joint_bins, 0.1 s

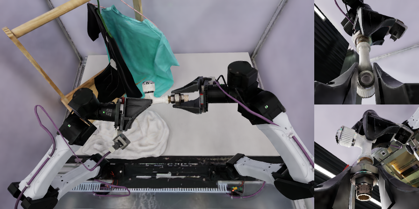R joints 36 64 87 -42 -43 116, 135 -29 481, 14 96 -24, -65 -9 -76, 40. L joints -36 46 60 -11 61 117, 123 57 468, -11 -99 2, 49 -7 -87, 23. Camera -164 7 970, 49 4 -87, 1 -100 -4

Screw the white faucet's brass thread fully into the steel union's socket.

128 128 129 129 128 127 179 129 128 128 126 129 128 31
